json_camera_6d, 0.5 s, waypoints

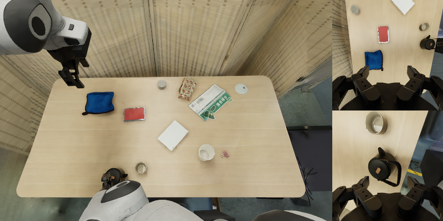R -232 327 688, -20 14 97, 18 98 -10, 85. L -289 -122 575, 2 44 90, 3 90 -44, 85. Camera 872, -2 -43 -90
{"right": {"position": [-0.232, 0.327, 0.688], "rotation": [0.963, -0.155, 0.219, 0.181, 0.978, -0.103], "gripper": 0.085}, "left": {"position": [-0.289, -0.122, 0.575], "rotation": [0.999, -0.035, -0.007, 0.029, 0.897, -0.441], "gripper": 0.085}}

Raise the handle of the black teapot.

{"right": {"position": [-0.238, 0.328, 0.714], "rotation": [0.954, -0.184, 0.235, 0.211, 0.973, -0.097], "gripper": 0.085}, "left": {"position": [-0.289, -0.122, 0.575], "rotation": [0.999, -0.035, -0.008, 0.028, 0.897, -0.441], "gripper": 0.085}}
